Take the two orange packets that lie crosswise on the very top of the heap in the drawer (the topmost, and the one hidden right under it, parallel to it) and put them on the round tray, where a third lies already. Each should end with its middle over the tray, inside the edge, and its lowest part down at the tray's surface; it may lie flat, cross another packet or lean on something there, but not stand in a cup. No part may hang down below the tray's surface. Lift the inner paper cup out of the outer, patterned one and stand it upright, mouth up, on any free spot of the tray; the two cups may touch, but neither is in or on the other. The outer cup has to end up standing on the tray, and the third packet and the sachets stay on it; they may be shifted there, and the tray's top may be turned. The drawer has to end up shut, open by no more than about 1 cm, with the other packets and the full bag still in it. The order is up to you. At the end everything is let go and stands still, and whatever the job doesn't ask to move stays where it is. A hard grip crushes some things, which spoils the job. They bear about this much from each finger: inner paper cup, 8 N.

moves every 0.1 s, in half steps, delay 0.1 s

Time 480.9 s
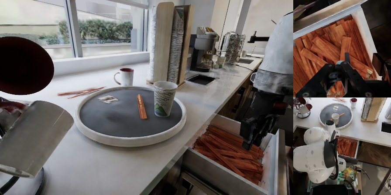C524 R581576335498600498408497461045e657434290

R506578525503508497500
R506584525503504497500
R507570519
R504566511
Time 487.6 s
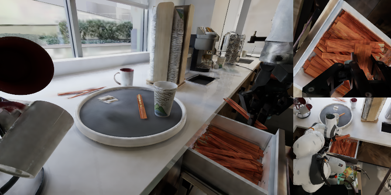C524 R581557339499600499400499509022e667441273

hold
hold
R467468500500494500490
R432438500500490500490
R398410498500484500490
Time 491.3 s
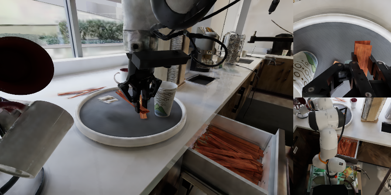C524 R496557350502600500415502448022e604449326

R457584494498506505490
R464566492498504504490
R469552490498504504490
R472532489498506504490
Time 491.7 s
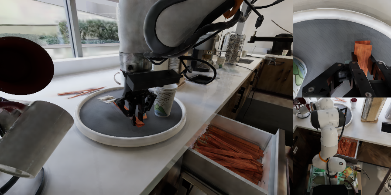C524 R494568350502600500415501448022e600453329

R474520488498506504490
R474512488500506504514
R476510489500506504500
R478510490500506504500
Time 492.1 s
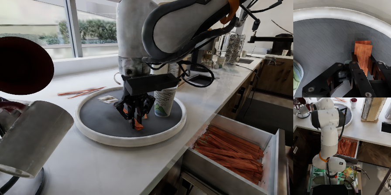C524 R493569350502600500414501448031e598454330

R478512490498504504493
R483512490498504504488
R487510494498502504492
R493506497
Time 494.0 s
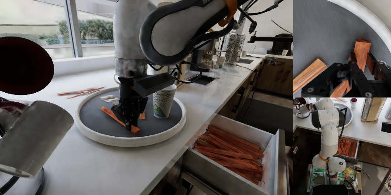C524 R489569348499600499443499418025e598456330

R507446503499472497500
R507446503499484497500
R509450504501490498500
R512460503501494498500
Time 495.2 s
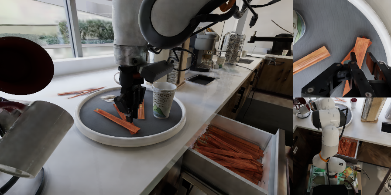C524 R490562349501600499453499412025e600454331

R503508497
R502506496
R501504498
hold
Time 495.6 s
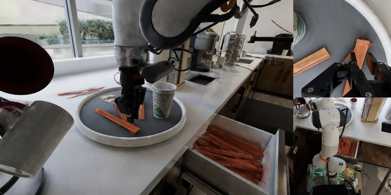C524 R491563349501600499453500411025e600454331

hold
hold
hold
hold
R496500500
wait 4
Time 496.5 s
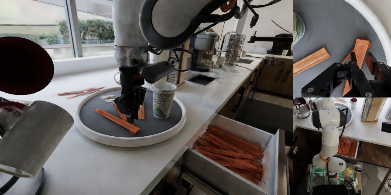C524 R490562349501600499453499412025e600453330

hold
R505460504502506501507
R509420509502510501507
R523384521502514501513
R539362531501518498508
R562372548502520496509
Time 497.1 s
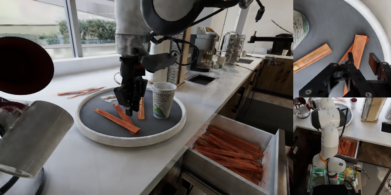C524 R491551351498600498449498414040e604450328

R578390561502520496500
R586430567500518496500
R589464565500514496500
R585486556501510494500
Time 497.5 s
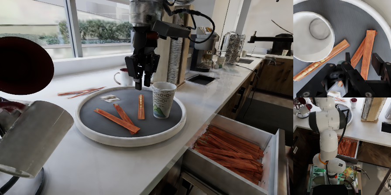C524 R500537362497600499440498420043e612444325

R564496533501506494500
R553500524
R545500518499502497500
R540500518499502497500
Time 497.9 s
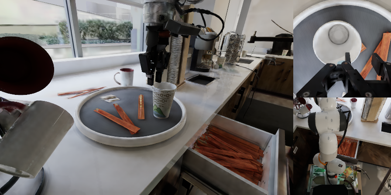C524 R509537368499600499437499422043e616442324

R536498518
R529498518500502500500
R525498513
R521498512
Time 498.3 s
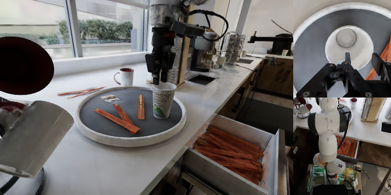C524 R513538371500600498436498423043e618441323

R519496511502500501500
R519496511
R516496507503500499500
R514496504
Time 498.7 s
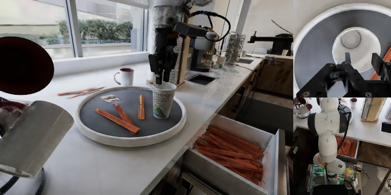C524 R515538373500600498435499424043e619440323

R508496501
R504496500
R504496500
R504496500
R504496500
hold
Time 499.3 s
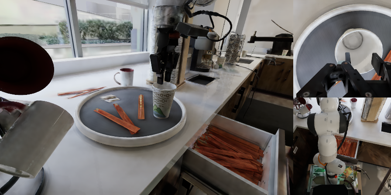C524 R516537373500600499435499424043e620440322

hold
hold
hold
hold
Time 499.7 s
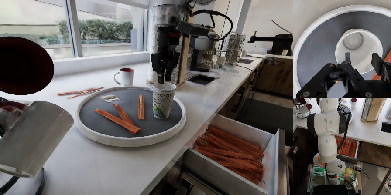C524 R516537372500600499435499424043e620440322

hold
R499516502
R500532500
R498546499
R498554499
R495542502500500500512
R494528504500502500512
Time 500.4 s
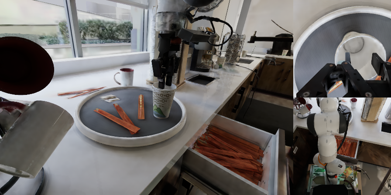C524 R517543372500600499435499424045e620440322

R493516506500502500509
R491508505
R491506505
R489506504
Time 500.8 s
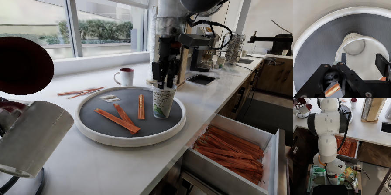C524 R517544372500600499435499424055e620440323

R492506503
R492506503
R492504503
R492500503
R495506502
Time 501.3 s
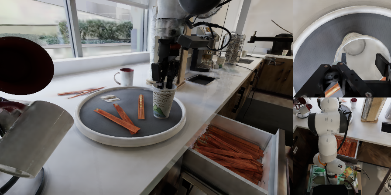C524 R517545372500600498435499424055e619440323

R496514500
R496520498
R499526497
R499522497
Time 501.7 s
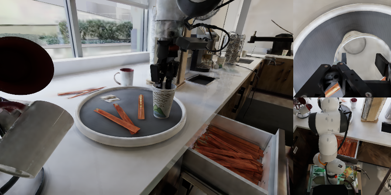C524 R516546373499600499435499424055e618441324

R502520496
R502520496
R502518495
R502498495
R504478495
R504442495
R504404495
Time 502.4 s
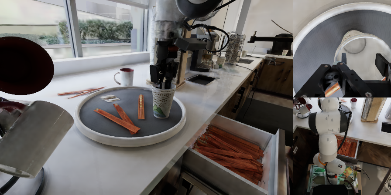C524 R516546373499600499435499424054e619441324

R507372494
R509354491
R511350485
R511354481
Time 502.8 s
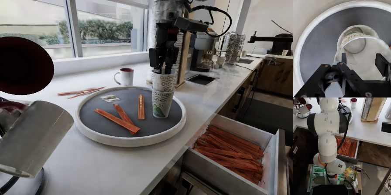C524 R515529375500600501434501425054e620439322

R512396479494498499500
R511436481494496499500
R509472480494496499500
R509488480492496499500
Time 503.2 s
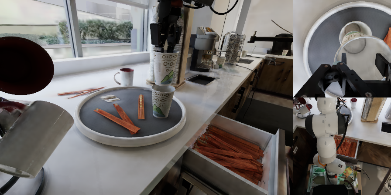C524 R515517375500600502434502425054e622438319

R511492481492496499500
R509492480492496499500
R507490485494496499500
R505488489
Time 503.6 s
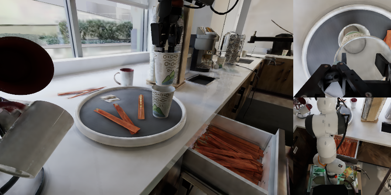C524 R516517373501600500434500424054e622438319

R505490494
R503492497
R503496499
hold
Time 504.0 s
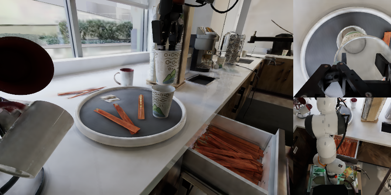C524 R516516372500600499435499424054e622438319

hold
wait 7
R508504530
R515504559
R514502566
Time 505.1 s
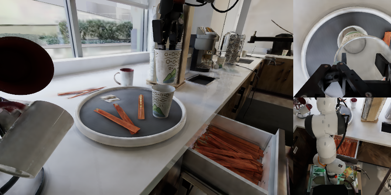C524 R517516374500600499435499424054e623438319

R514502581
R511502588
R506502579
R505514586
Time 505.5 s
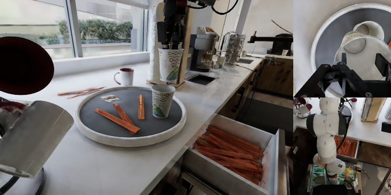C524 R521516385500600499435499424054e622439322

R506526588
R503528576
R498550567
R496568557
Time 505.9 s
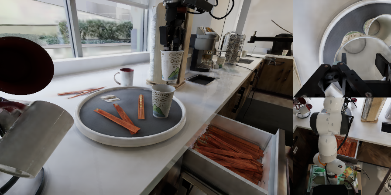C524 R524520394501600497434498425054e621441326

R492564547
R492576536
R494584528505498502500
R495576522506498501500
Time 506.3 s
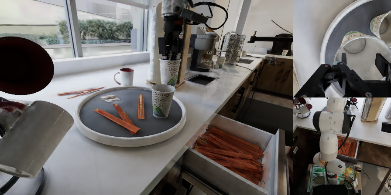C524 R523530398500600496434497425054e618443330

R499574517506498501500
R499566517506498501500
R499558517506498501500
R499546517506498501500
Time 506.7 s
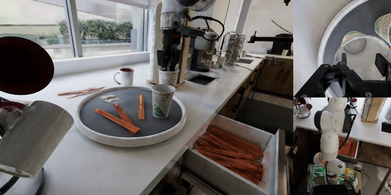C524 R523540398500600496434497425054e617444332

R497538516506498501500
R497534516506498501500
R497530516506498501500
R497528516506498501500
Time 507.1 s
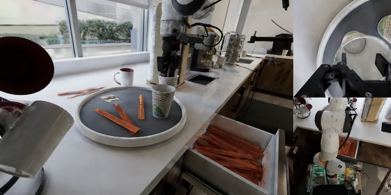C524 R523545398500600496434497425054e616445333

R495526515506498501500
R496524514506498501500
R496526514506498501500
R496522514506498501500
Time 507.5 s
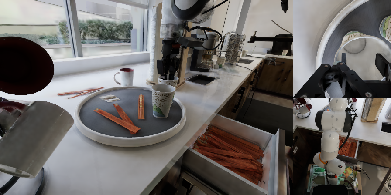C524 R523547398500600496434497425054e616445333

R495518515507498499500
R495512515507498499500
R495510515506498501500
R493508515506498501500
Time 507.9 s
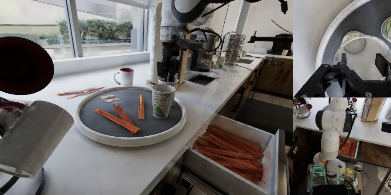C524 R524549398500600496435497424054e616445334

R493508515506500501500
R495508511
R497506507504500500488
R497506503502502501488
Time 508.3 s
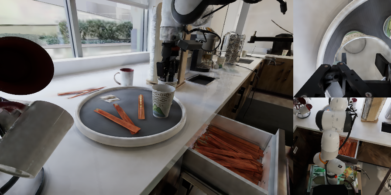C524 R523549400500600499436499424052e615446334

R498504499500502500491
hold
hold
R500500500
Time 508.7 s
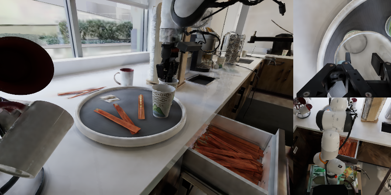C524 R523550400500600499435499424042e615446334

hold
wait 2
R502468501500500500493
R502434501500500500493
R518416490499500497488
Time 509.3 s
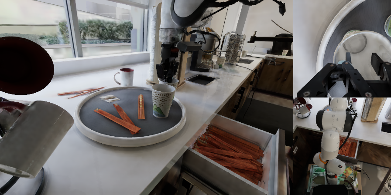C524 R522549401499600499435499424035e616445333

R536406479495500496493
R559436461493500492492
R576472449489500491500
R588504437486498492500
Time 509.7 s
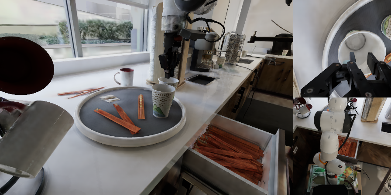C524 R527539399503600500434501424026e619443330

R574514443487498494500
R579518441487498494500
R582516440487498494500
R588518437487498494500
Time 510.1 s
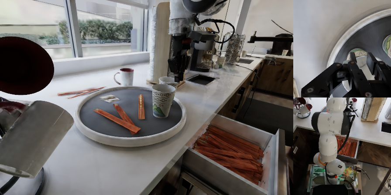C524 R537543393508600496434502425026e622440326

R576516444486498496500
R577518442486498496494
R578516443486498496494
R584516439486498496500
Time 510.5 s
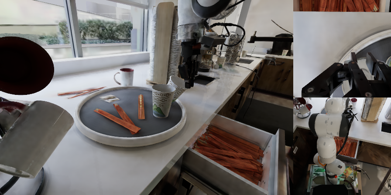C524 R547547386513599492434502425020e626438322

R570508448489498500500
R572506447489498500500
R576508444489498500500
R582512440487498499500
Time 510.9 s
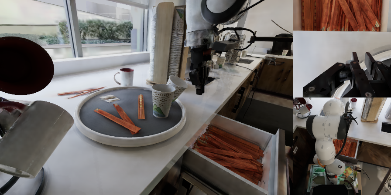C524 R557551380517598488434503425020e629436318

R567508449489498500500
R567508449489498500495
R570510446489498500495
R577514441487498499500
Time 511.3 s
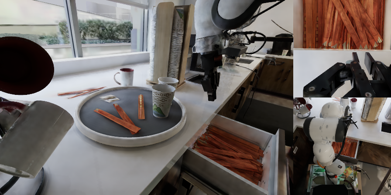C524 R567555374521597485434503425014e633435314

R564508450490498502500
R565508448490500502500
R568508447490500502500
R576514444489500500500
